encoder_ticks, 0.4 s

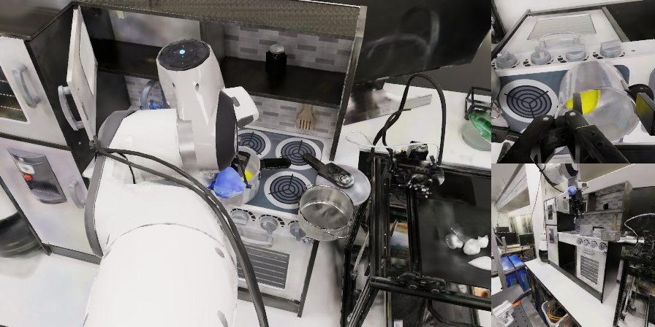R joints 23 -3 -12 -112 -7 123 23, 598 97 667, 27 -3 -96, 18 98 2, 55. Camera 51 -51 1294, 68 12 -73, 17 -99 0
2307,2009,1914,776,1973,3446,2311,55

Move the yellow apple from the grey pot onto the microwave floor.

2269,2233,1898,1089,2069,3237,2237,75
